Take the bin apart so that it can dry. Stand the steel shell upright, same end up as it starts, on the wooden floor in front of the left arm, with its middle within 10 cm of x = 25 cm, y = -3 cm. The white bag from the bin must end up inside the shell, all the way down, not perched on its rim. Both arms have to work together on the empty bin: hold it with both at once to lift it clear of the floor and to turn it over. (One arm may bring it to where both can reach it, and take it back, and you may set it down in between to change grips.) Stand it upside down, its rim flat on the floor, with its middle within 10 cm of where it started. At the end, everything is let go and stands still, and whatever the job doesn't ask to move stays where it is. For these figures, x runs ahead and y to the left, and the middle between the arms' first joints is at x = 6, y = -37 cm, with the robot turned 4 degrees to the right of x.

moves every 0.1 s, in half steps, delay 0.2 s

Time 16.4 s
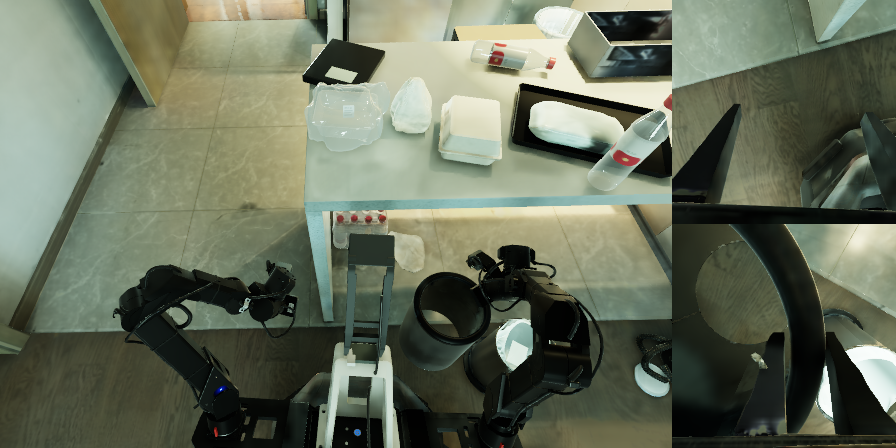C557 R593736346482592534587499550018 L460740341512587547597501474065

R440558506500498504490 L573522484496516504500
R460536504 L547514489498510504500
R460536502502502504490 L548516495496508504500
R456544503504510502490 L560520496494508504500
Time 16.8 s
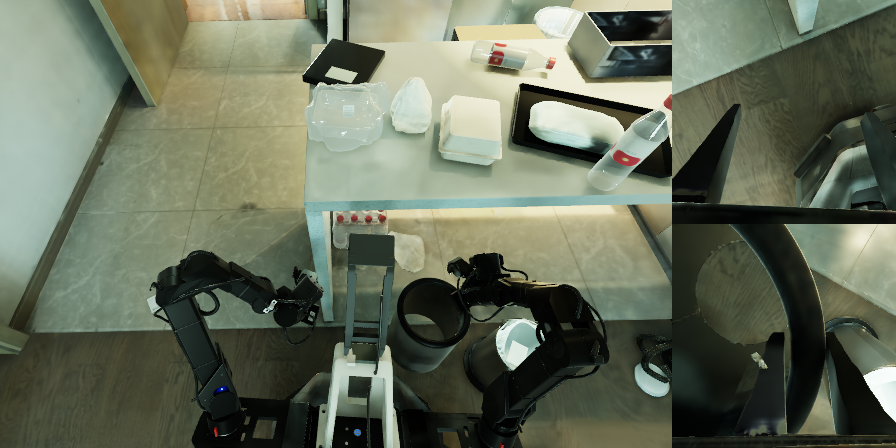C557 R583749347482593533587499550018 L475745338513589543592505462065

R446556503504510504490 L572526496494508504500
R460538496 L548518495496506504500
R462538494500508502490 L546516501496504502500
R458544496504518502490 L558520507492504502500
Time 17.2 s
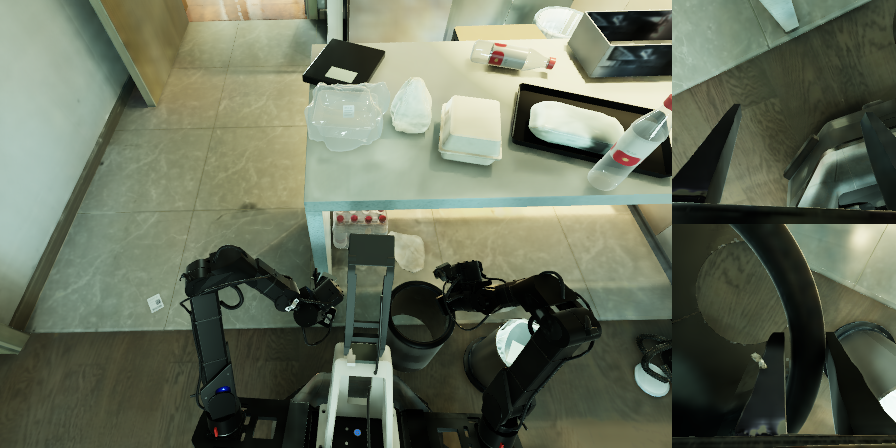C557 R576758347484593534590499544018 L486749337512591540590506458065

R446554497504520504490 L573528508490504503500
R459536492502510504490 L546520505494502502500
R461538490502510502490 L543518512494498500500
R458542494504520504490 L551522517492496500500
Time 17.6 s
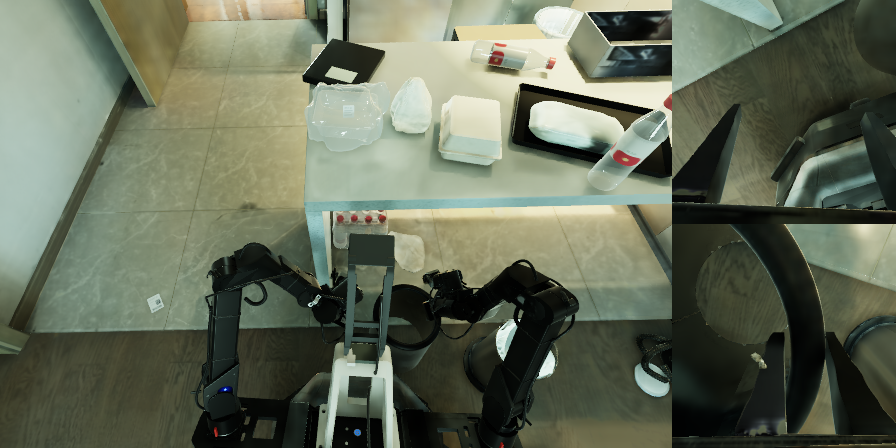C557 R570767345489593536594499533018 L497753338512593535589506455065

R450546497504520504490 L559526521492496500500
R459534492502512504490 L541522512492498500500
R476514495 L535516514494498498500
R486498503 L531514514494496500500
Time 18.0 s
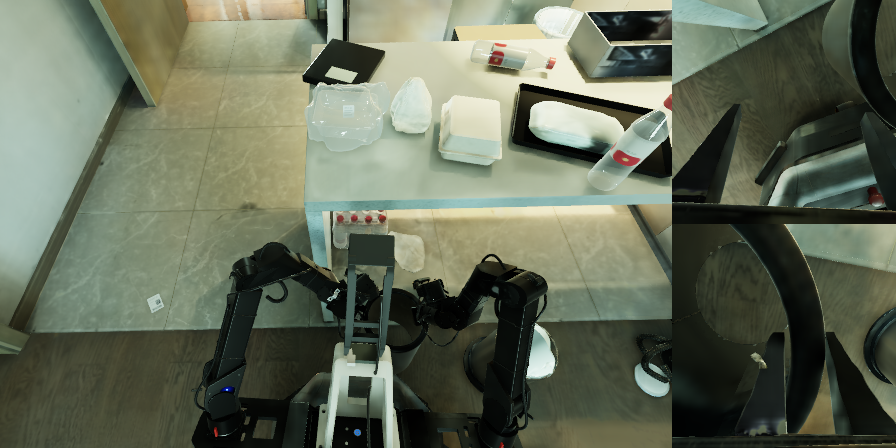C557 R564776344494593537598498521018 L506758340511595531590504456065

R490492509506500504490 L529512516494494498500
R493492510506500504490 L523514511494498500500
R492492508 L517510511
R494494504 L514508507498498500500
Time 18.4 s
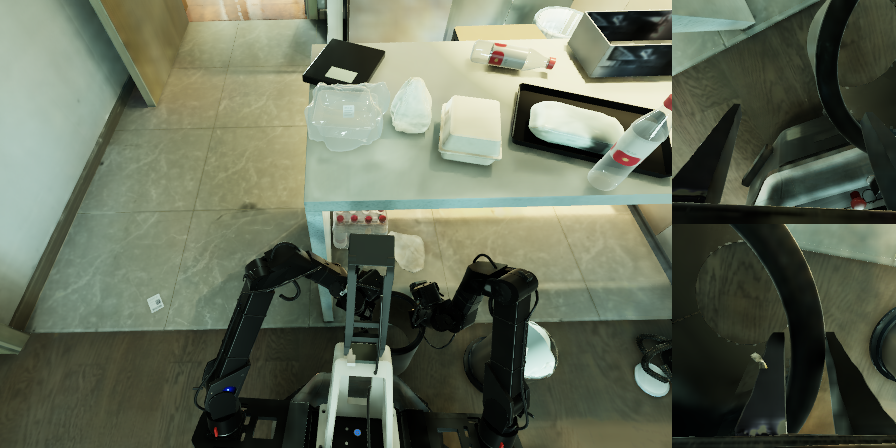C557 R562778343494593537598498520018 L512760342511596527591501458065

R496496502 L514508505496496498500
R498496502 L512508507
R498496502 L512508507
L510506505498498500500
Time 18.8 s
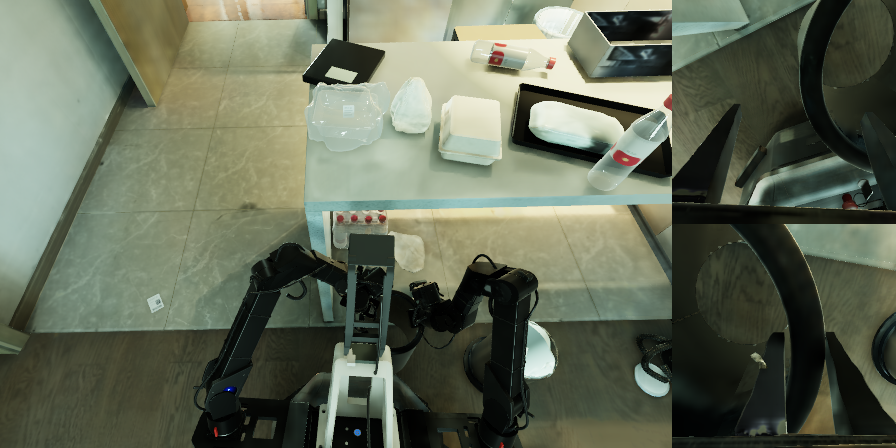C557 R562777343493592538598499520018 L515761344511596525591500459065

L506504504
hold
hold
hold
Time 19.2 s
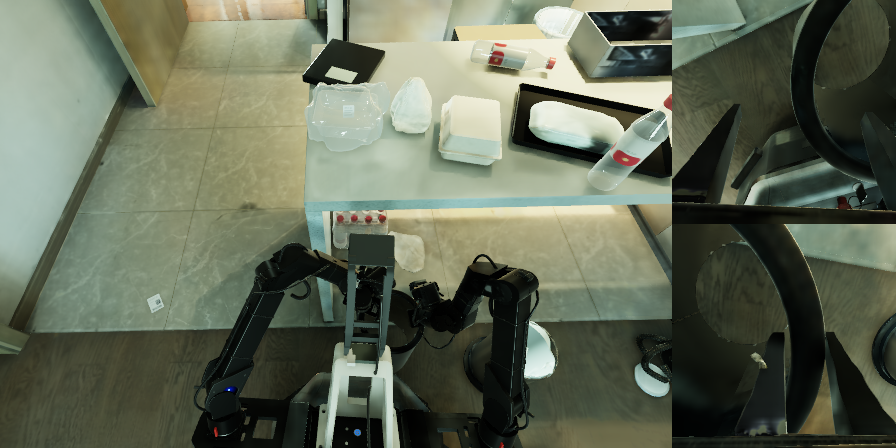C557 R561777343493592538598499520018 L517762344511596524591500460065

hold
L502530502
L504552502
L500554498
L498546498
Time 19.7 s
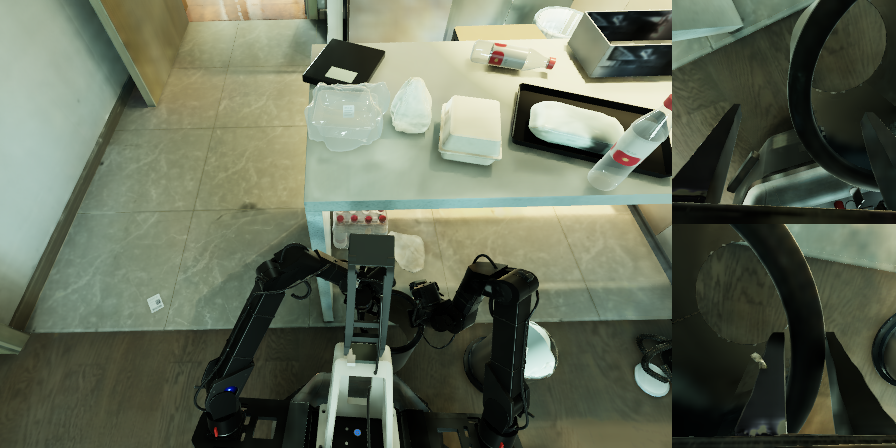C557 R561777343493592538598499520018 L518765345512596525592498461065

L500538504
L500532506
L500520502
L500518500
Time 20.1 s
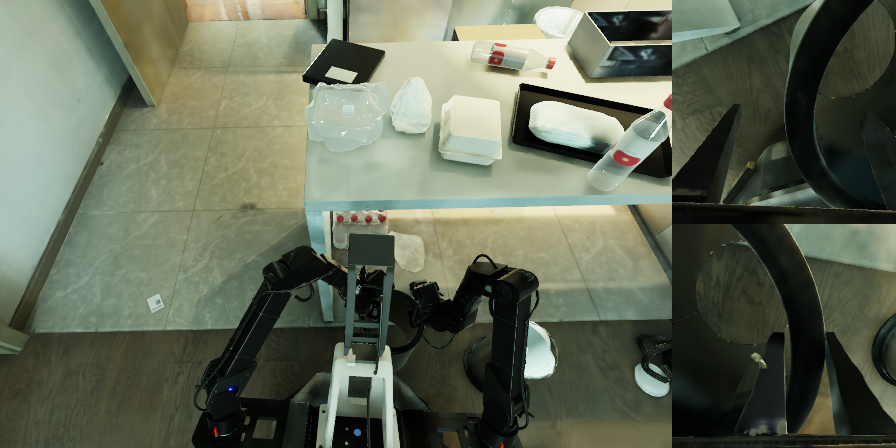C557 R561777343493592539598499520018 L518773345511596524592499460065

L500516502
L500518502
L500518502
L500518502
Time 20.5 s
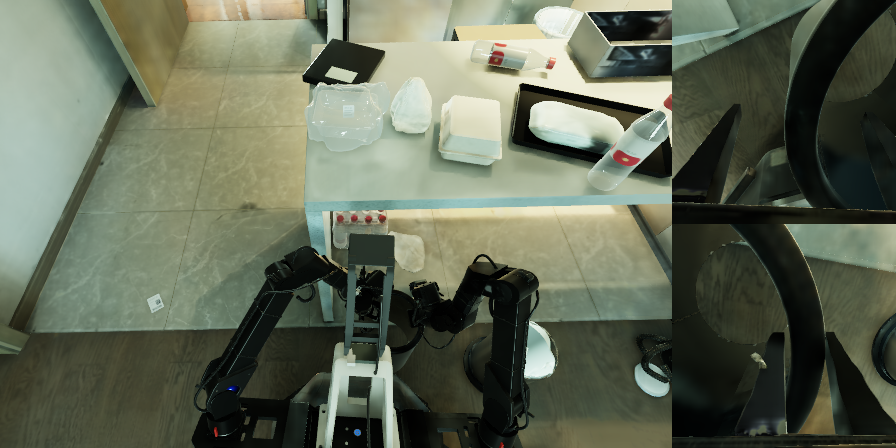C557 R561777343493592539598499520018 L518776347511596524592499461065

L500516504
L500510502
L500504500500502500460
L500500500500502500460
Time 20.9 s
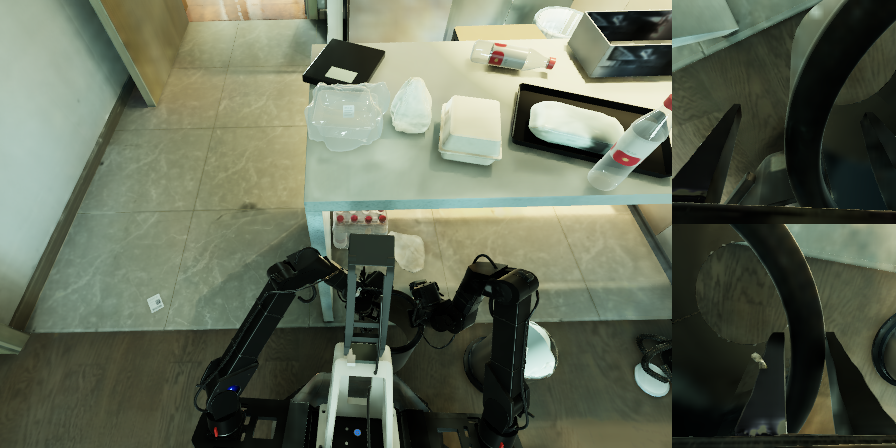C557 R561777343493592539598499520018 L518780347511596524592499461065

L500500500500500500460
L500500500500500500469
L500500500500500500482
L500500500500500500484
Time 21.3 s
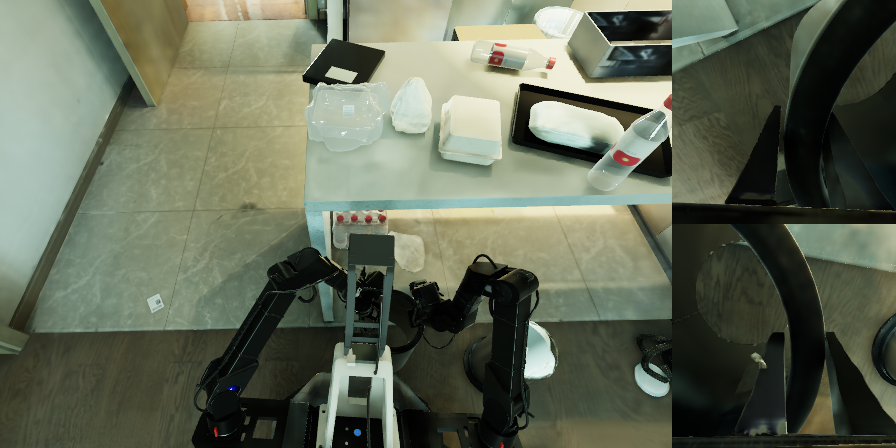C557 R561777343493592539598499520018 L518780347511596524592499460019

L500500500500500500484
L500500500500500500484
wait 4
R500500500500500500531
R500502500500500500531
R504504498498500498524
R506508494496500496506 L508488502
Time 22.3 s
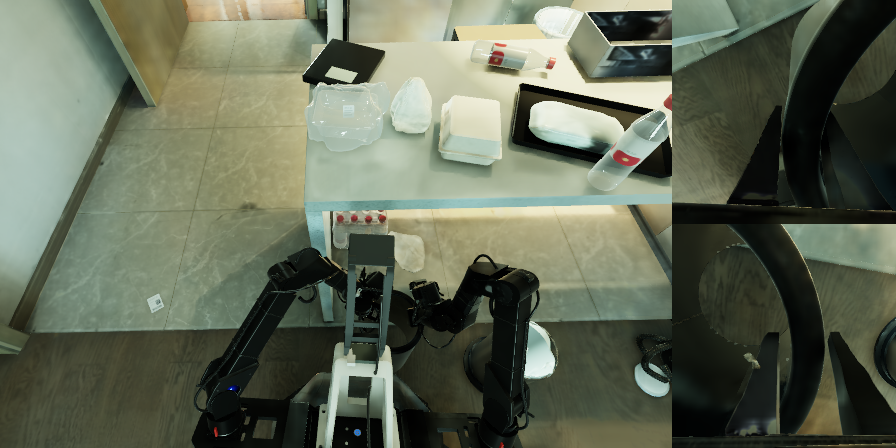C557 R561776344491591540598501520033 L517781347509597523591501460018

R506506496 L514484507504498494490
R504504498 L510488503
R502504498 L506496502
R509478485
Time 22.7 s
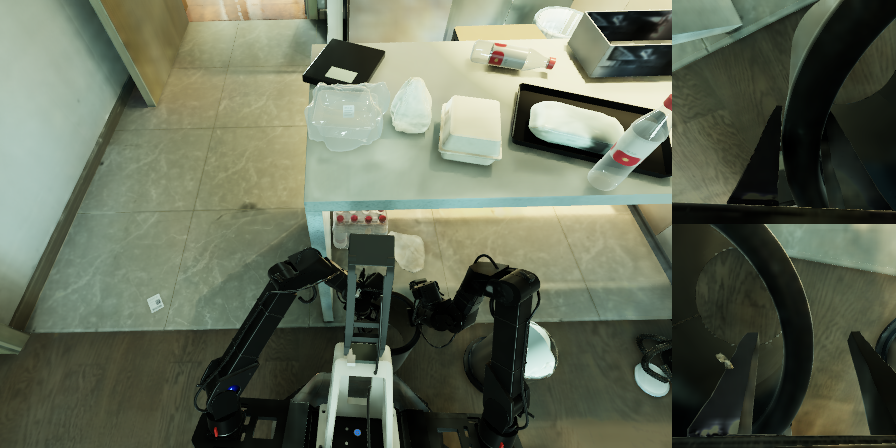C557 R561776344491591539598501520047 L517781346509597523591501459018

R516450473496500498500
R513448477
R529466480496498498500
R549482475490496495500
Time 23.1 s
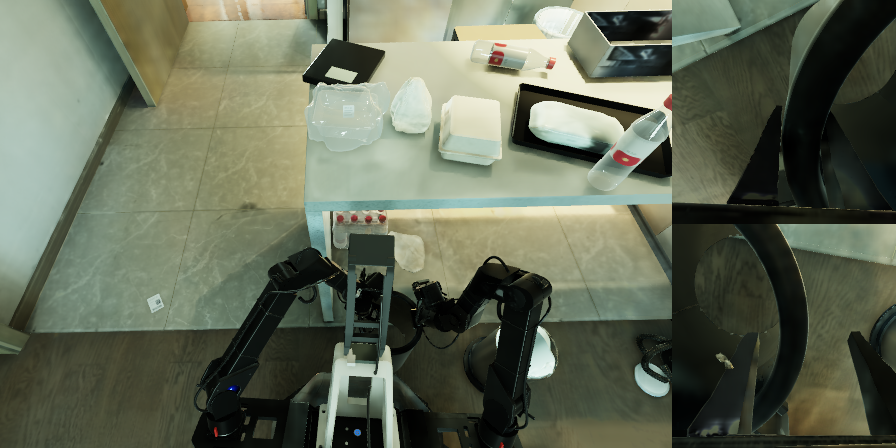C557 R563773341493593537598500520047 L518781347510597524591501459018

R569498476486498493500 L483502489500488500490
R575512482486500493500 L469502480500474500490
R569518484488500493500 L465500478498476500490
R569520480488500493500 L467500476498480500490
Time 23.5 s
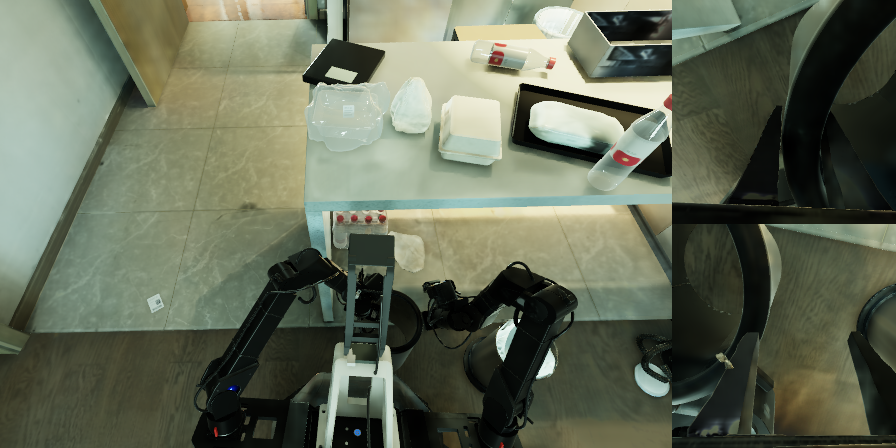C557 R570768338493595532597500522047 L517781346509597524593500464018

R573518480488500495500 L467500476500476500490
R573518480486502495500 L467500478500476502490
R573518478488504495474 L465502476500476502490
R573518478488502495474 L462502474500474500490
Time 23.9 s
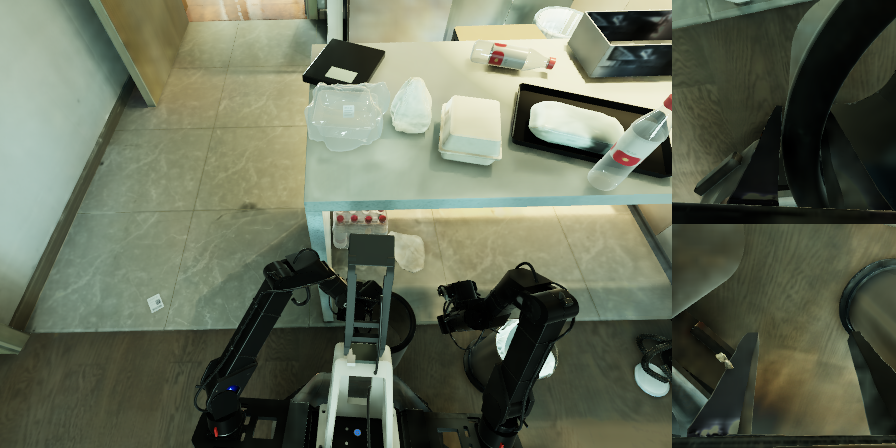C557 R583772334496597523597499525047 L510781342505597525598500482018

R571518474488502495485 L462500474500478500490
R570518472488504497500 L458500474500478502490
R572518468488502497500 L452502475500474502490
R570518466486502497500 L453504477500476502490
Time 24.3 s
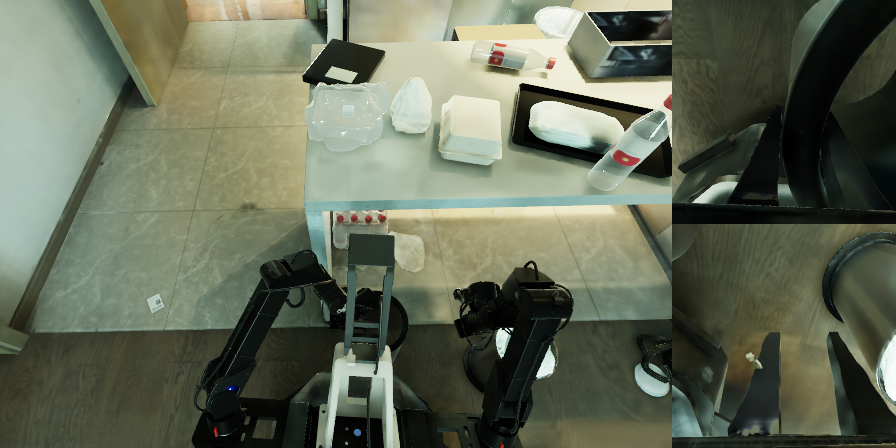C557 R596775331498599515597498525022 L504782337500597525600500500018

R566516464488504497500 L439504480502482502490
R566516466490502497500 L427506482502484502490
R566514468490502497500 L419506485500484502490
R566514466490502499500 L416506495498496504490
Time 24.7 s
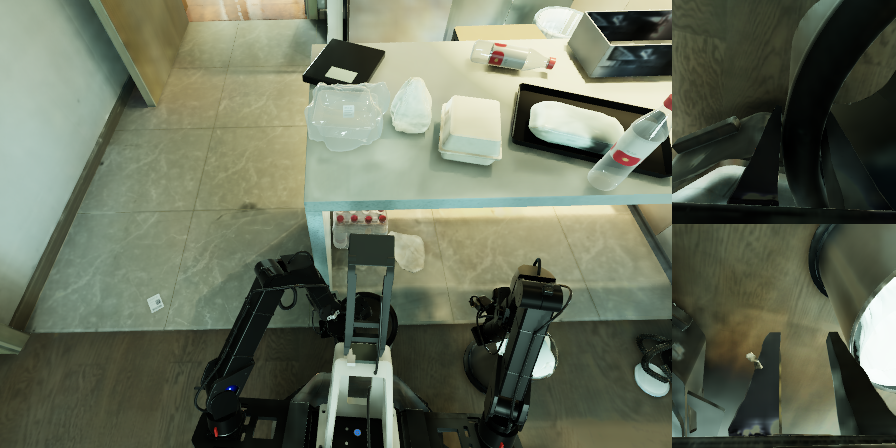C557 R610779324499600506597499526022 L494782332496597525598499518018

R566514464492502498500 L418506503500506502490
R564514464492502498500 L420504509502508502490
R539508478 L419506515500518504490
R516502491 L419506521500528504490
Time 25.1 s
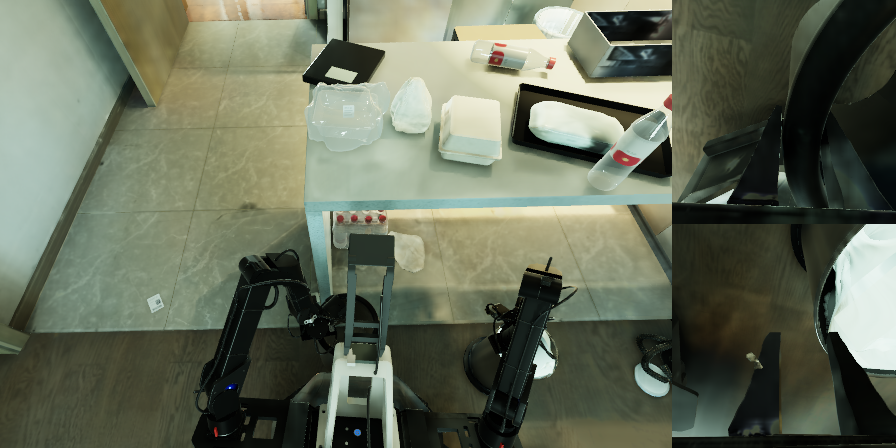C557 R622782317499600501596500527022 L480783331496597525598499518018

L441504513500516502490
L445504517500516502490
L447504523500532500490
L436504528500534502490
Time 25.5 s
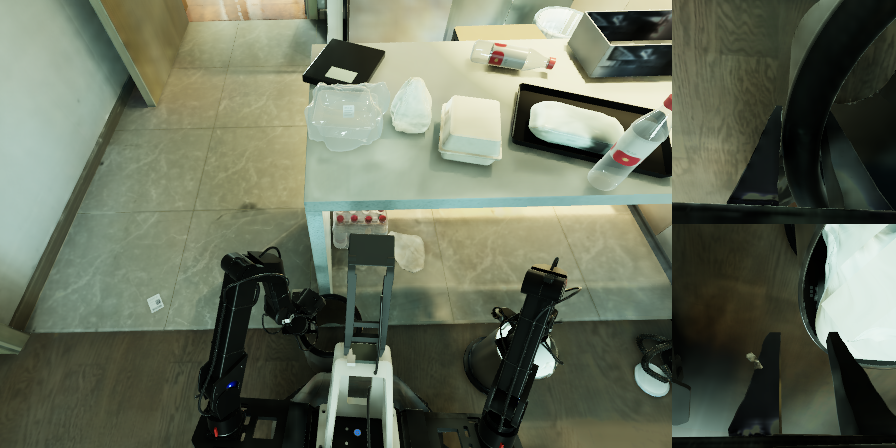C557 R625783315500600499597501525022 L468784335500597526600500501018

L430506528500532504490
L429508524498532502490
L429506520498532502490
L421506515498532502490
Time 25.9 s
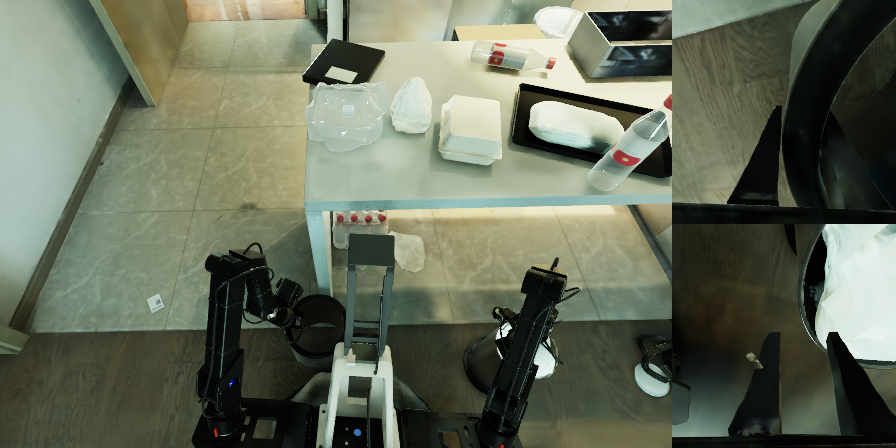C557 R625783315500600499597501526022 L459784341506596526597500476018

L416506509498532502490
L440506500498516502490
L437508490496510504490
L433508486496518500490
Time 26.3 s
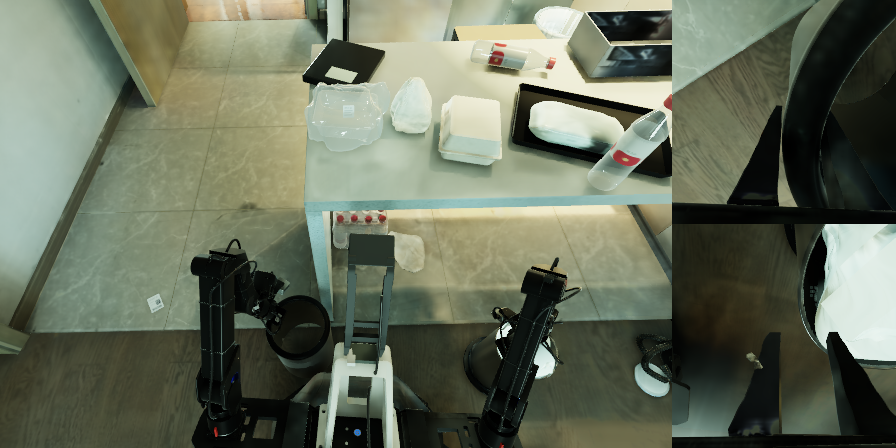C557 R625783315500600499597501526022 L447785346515596524586499450018

L423508480494514502490
L419510477492506504490
L422510472492502500490
L420510469492500500490
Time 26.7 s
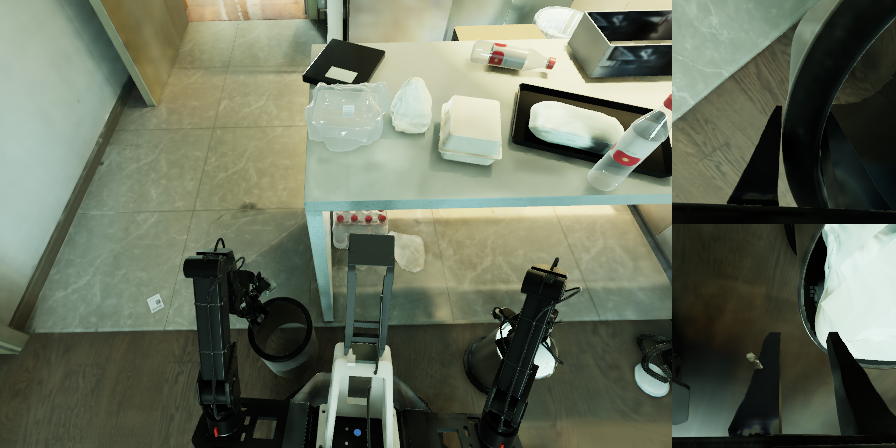C557 R625783315500600499597501526022 L433785347516596524579502439018

L440508475494498502490
L444514475494496500490
L440518471494498496490
L426522466492494500490
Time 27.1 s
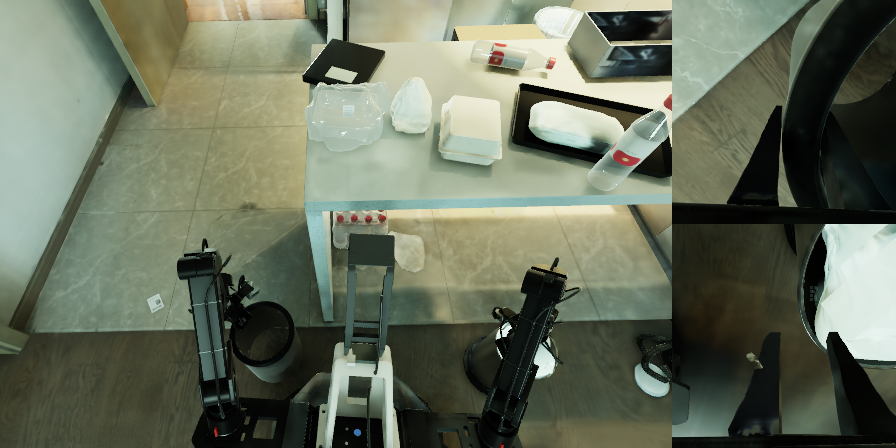C557 R625783315500600499597501526022 L421786344516596523577502436018

L446516471492492502490
L469524476494494498490
L479534477494498496490
L475536475494496496490
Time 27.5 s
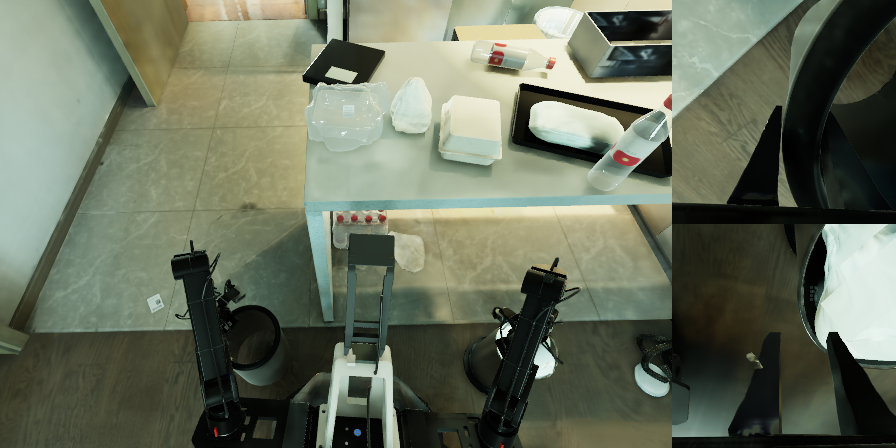C557 R625783315500600499597501526022 L410789342515596523577503436018

L478530473492494498490
L487520479494494498490
L495518482494496498490
L497518482494496498490
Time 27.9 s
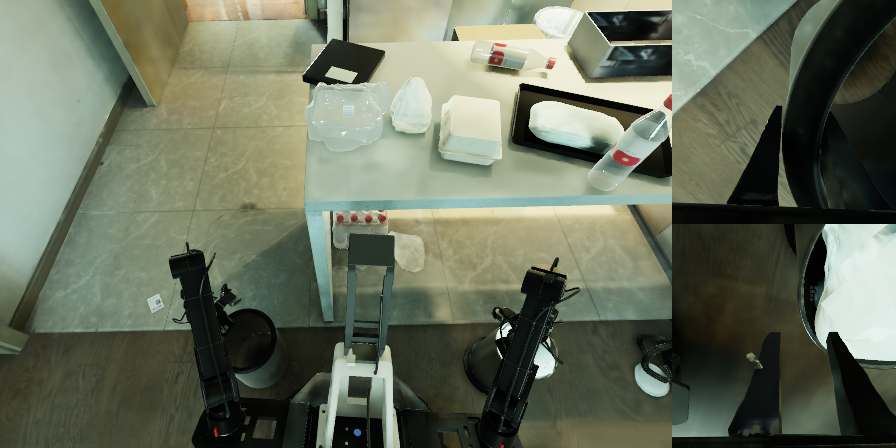C557 R625783315500600499597501526022 L406794341516596522577502436018

L499520482494496496490
L501520482494498496490
L501516482494498498490
L503514482494498498490
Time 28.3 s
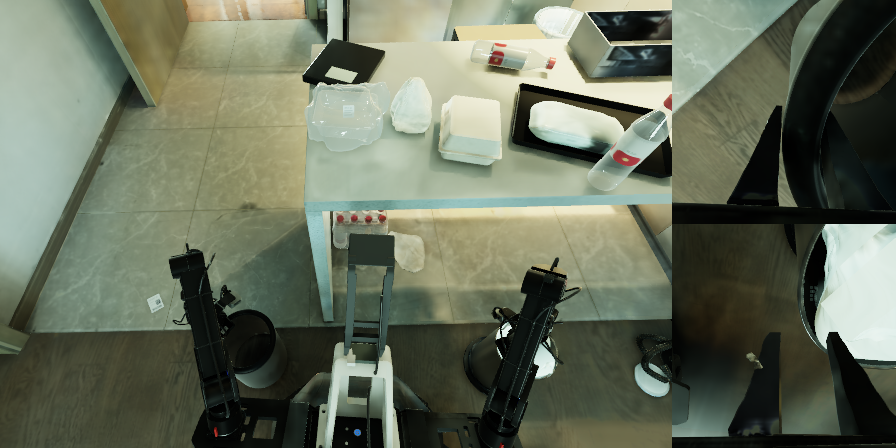C557 R625783315500600499597501526022 L405797341515596522577502437018

L501514482494496498490
L501512480494496496540
L501508480494498498540
L499506482494498500533
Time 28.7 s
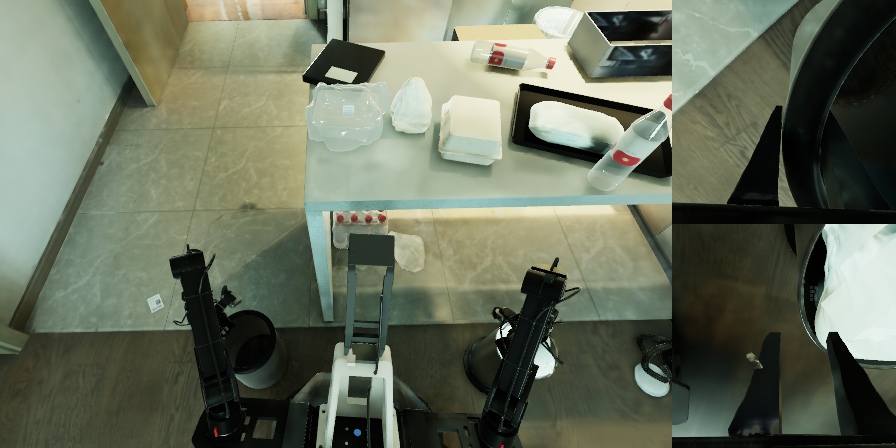C557 R625783315500600499597501526022 L405799341515596522577502437017

L499506482494498500513
L499506480494498500500
L499506480494498500500
L499504484
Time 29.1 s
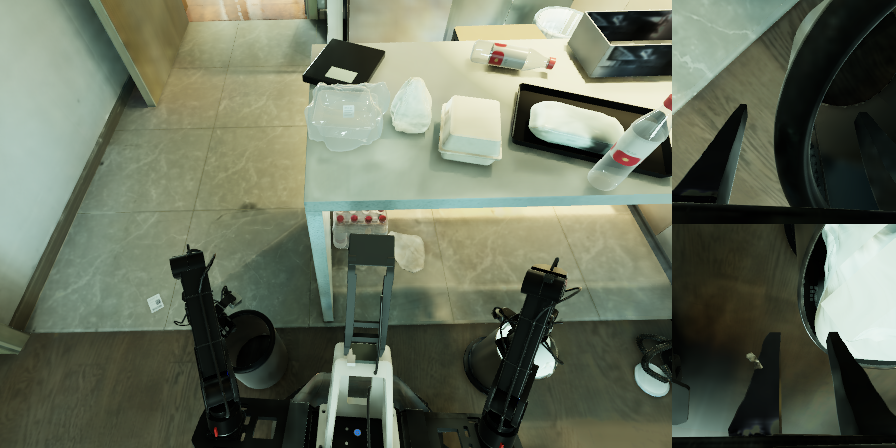C557 R625783315500600499597501526022 L406799341516596523577502437058

L499504490
L498502494
L498500496
hold
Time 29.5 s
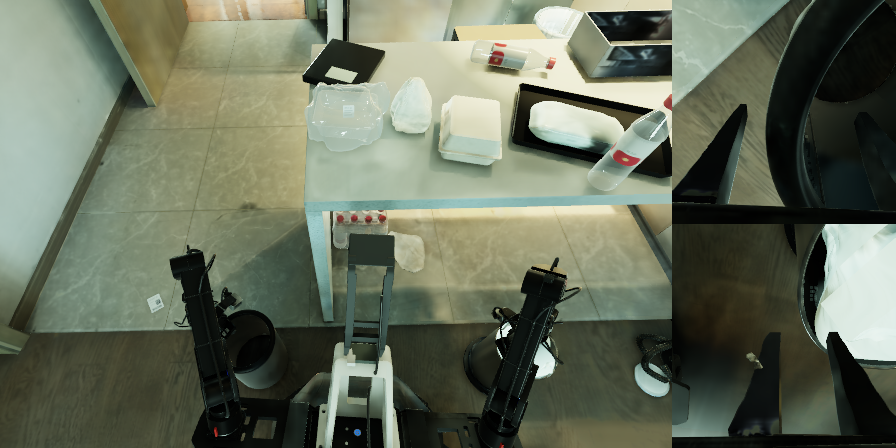C557 R625783315500600499597501526022 L406800340516596521578501437058

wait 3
R500530498500496500500
R500556494500492500500
R493554486496492502500
R489548487496496502500
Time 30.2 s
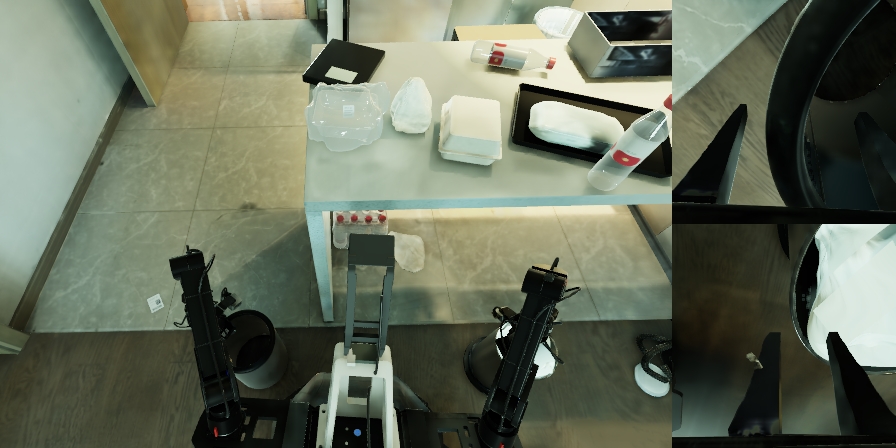C557 R627784317501600501596499527022 L406800340516596521578501437058

R494542496
R494540494
R494526492
R496522496498498502494
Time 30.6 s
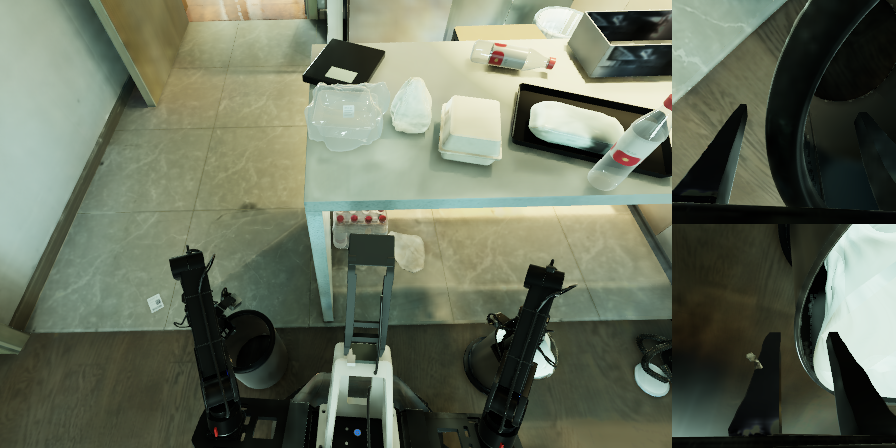C557 R626794315501600501595499530022 L406800340516596521578501437058

R496522498498498502494
R498522498
R498518500
R500518502
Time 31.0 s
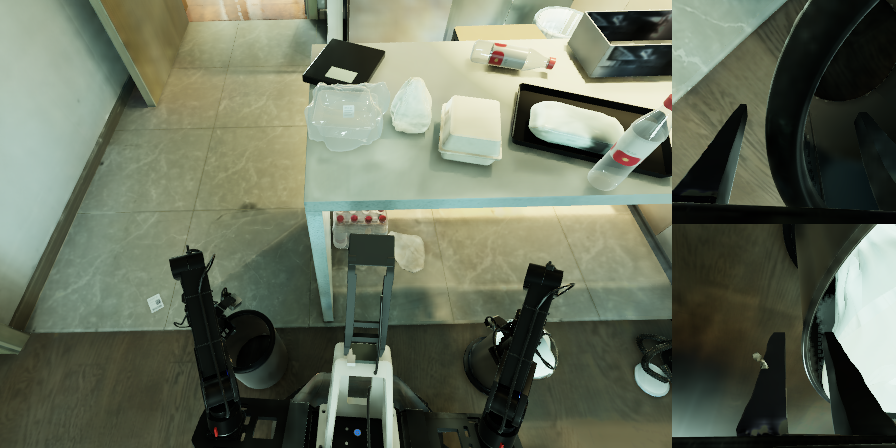C557 R626798314500600499595501531017 L406800340516596521578501437058

R500518502
R500518502
R498512502500500500484
R498506502500500500484
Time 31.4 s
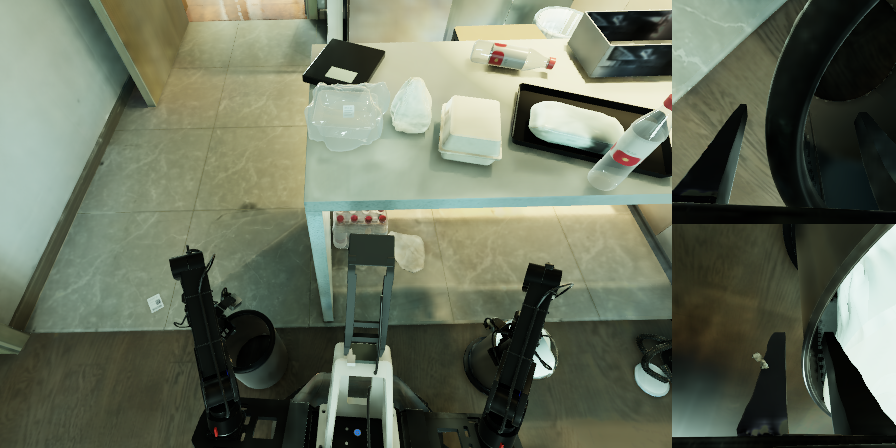C557 R626801314499600499595501531017 L406800340516596521578501437058

R498504502500500500495
R498504500
hold
R498504500
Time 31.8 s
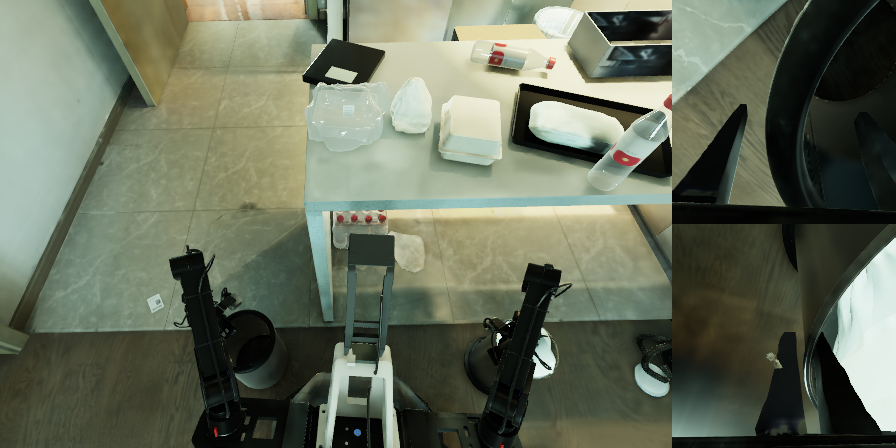C557 R626802314500600499595500531005 L406800340516596521578501437058

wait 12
R487478513500514500496
R477452525500528500496
R477450521500522500496
R468464528502516496496
R456476541506516494496
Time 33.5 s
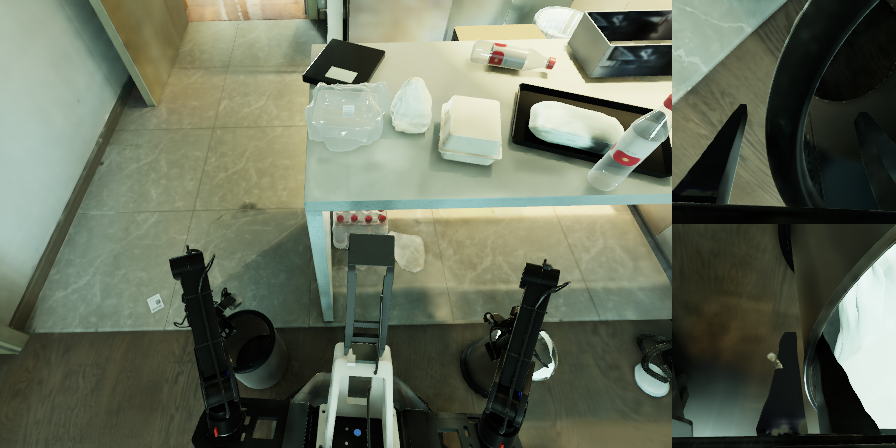C557 R622798316497600497598503519005 L406800340516596521578501437058

R452480539506510496496
R440486532504504500496
R435492522502504496496
R431494518
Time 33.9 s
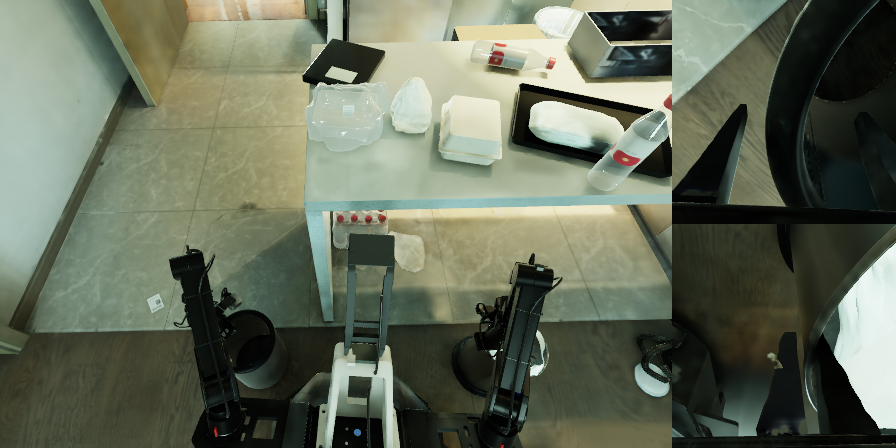C557 R614794321498600498600502508005 L406800340516596521578501437058

R457492515
R453492515
R447494517
R433494518
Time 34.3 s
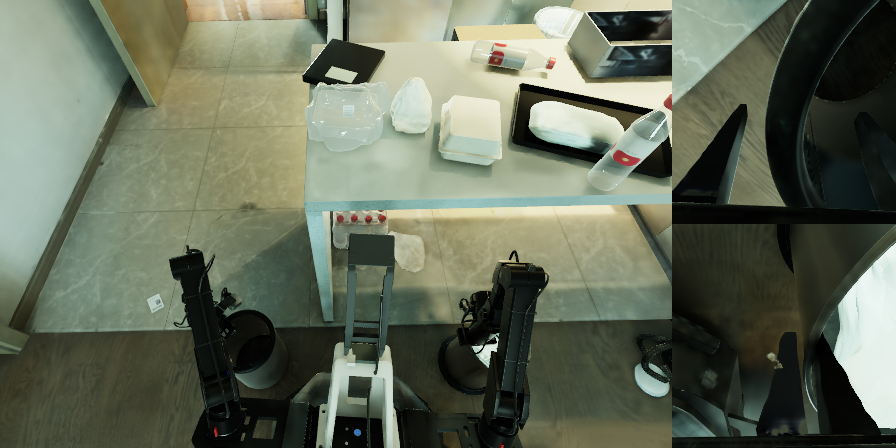C557 R601794324498600498600502505005 L406800340516596521578501437058

R451494515
R453494517
R447496517
R431496516
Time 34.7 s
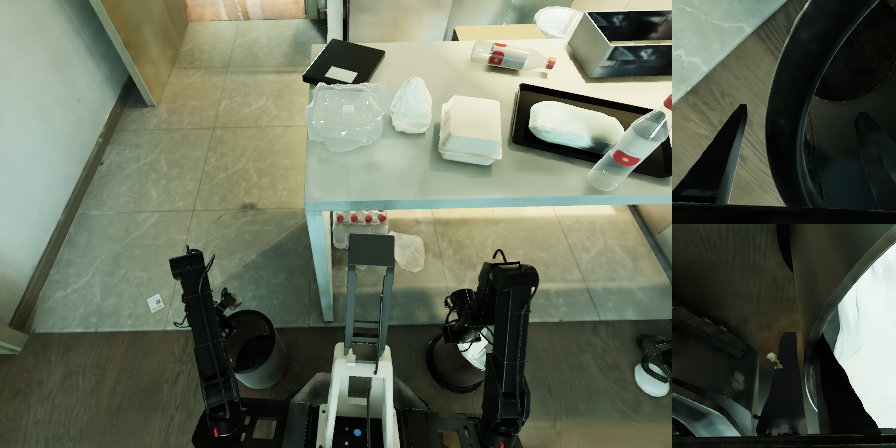C557 R590794326498600497600502505005 L406800340516596521578501437058

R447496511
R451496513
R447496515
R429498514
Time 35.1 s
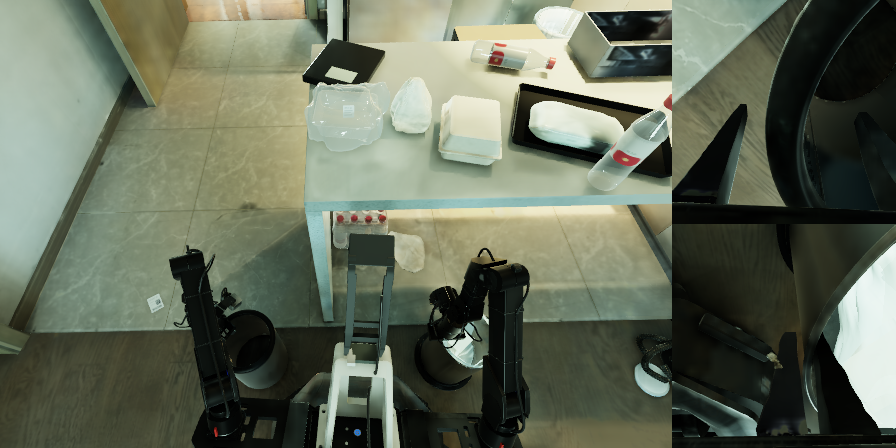C557 R579794328498600498600502506005 L406800340516596521578501437058

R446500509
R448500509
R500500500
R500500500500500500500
